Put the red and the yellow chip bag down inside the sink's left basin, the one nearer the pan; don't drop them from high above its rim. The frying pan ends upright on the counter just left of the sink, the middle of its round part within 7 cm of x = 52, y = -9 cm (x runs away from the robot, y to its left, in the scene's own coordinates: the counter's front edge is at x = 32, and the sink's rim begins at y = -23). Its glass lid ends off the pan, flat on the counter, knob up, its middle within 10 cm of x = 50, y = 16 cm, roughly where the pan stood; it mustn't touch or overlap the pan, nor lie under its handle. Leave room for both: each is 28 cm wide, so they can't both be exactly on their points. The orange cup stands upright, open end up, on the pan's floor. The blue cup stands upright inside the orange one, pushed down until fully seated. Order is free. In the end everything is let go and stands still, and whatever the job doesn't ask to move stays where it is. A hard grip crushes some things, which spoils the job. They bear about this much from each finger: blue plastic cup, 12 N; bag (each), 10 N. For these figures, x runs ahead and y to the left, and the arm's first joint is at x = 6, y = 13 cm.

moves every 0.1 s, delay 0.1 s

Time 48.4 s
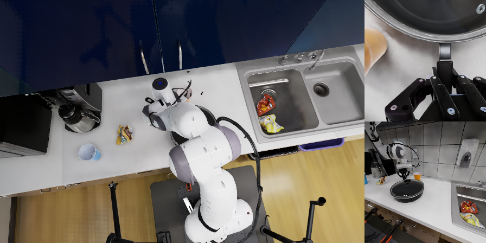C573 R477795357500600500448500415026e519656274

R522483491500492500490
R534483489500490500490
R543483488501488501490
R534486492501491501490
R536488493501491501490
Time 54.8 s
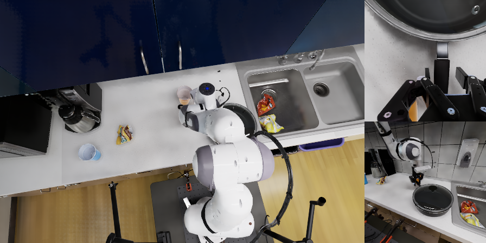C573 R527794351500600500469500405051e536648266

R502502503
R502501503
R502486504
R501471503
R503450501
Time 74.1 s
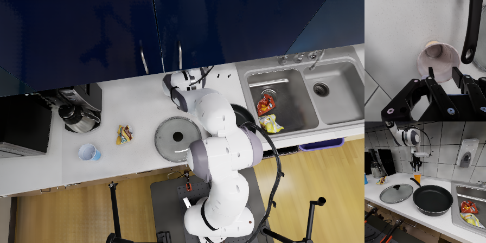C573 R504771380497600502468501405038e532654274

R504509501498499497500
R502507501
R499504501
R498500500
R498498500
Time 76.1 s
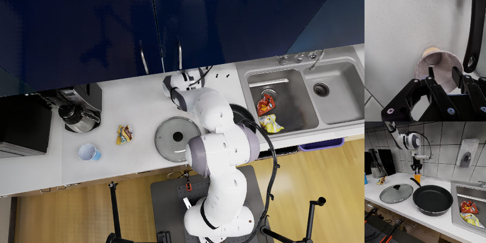C573 R506779379500600498470498405038e532657277

R497517507
R497517507
R497517507
R498516507
R498513506
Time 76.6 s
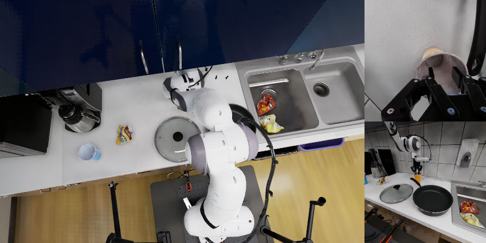C573 R506783379500600498470498405038e531659279

R498510506
R498507506
R498506506
R498506506
R498506505
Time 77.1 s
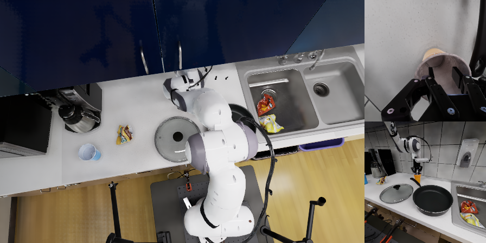C573 R505784380500600499469499405038e531660280

R499505503
R499503501
hold
hold
hold
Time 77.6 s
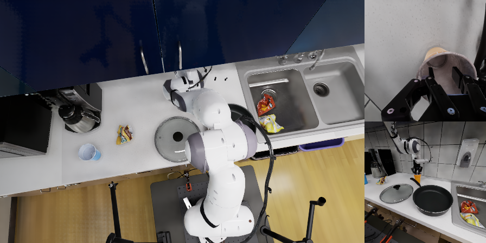C573 R505786380500600500469500405038e531660280

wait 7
R500498500500500500540
R500498500500500500540
R501498500500500500540
R501498500500500500536
R501499500500500500534
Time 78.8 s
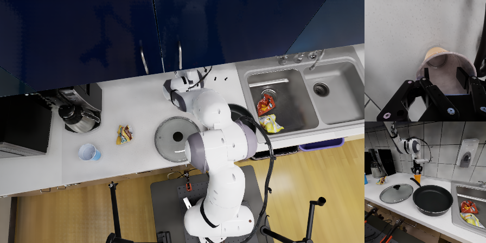C573 R505786381500600500469500405053e531660280

R500499499500500500534
R500500499499500500534
R500500499499500500534
R500500499499500500534
R500500499499500500534
R500500499499500500534
R500488499499500500534
R500475499499500500534
R500466499500500500534
R499461499500500500534
R498471498499500501534
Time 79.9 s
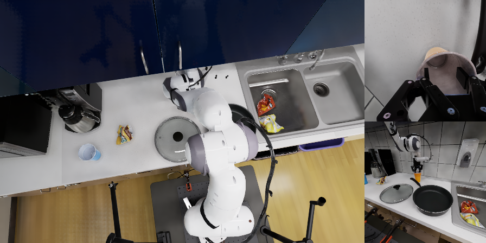C573 R506778381501600501469501405053e531658278

R497483497499500501534
R496494498499500502534
R495501498498500502534
R495503498498500502534
R495503498498500502534
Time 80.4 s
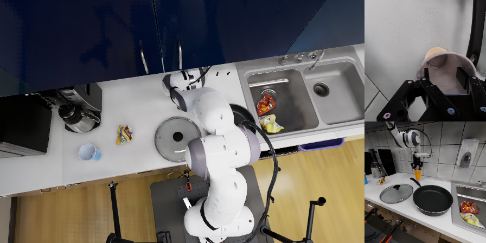C573 R506773381502600501469502405053e531655275

R495502500499500502534
R495502500499500502534
R496502501500500502534
R498502502500500502534
R499501502500499501534
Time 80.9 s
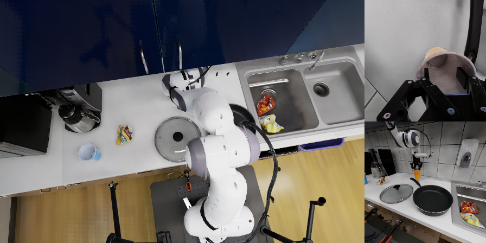C573 R505774380501600500468500405053e531656276

R500500503500499501534
R501500503500499501534
R501500502500499501534
R501500501500499500534
R501500501500500500534
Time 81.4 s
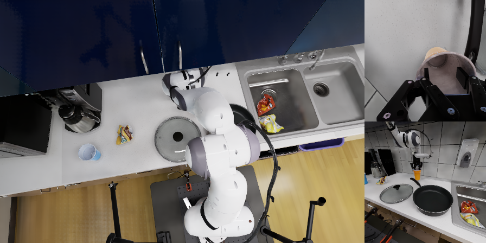C573 R505774380500600500469500405053e532656276

R500500500500500500534
R500500500500500500534
R500500499500500500534
R500500499500500500534
R512495493500501500534
R525491486500503500534
R536486479500504500534
R543482471500504499534
R545479466501504499534
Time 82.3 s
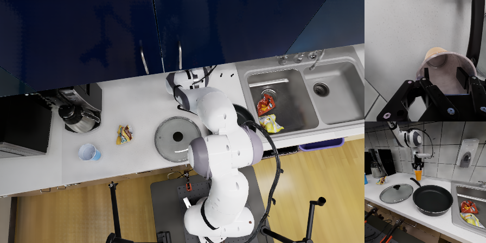C573 R513773379499600499466499406053e534654274

R532482470501503499534
R532483469501503499534
R534484469501503499534
R539484467501504499534
R532486473502503499534
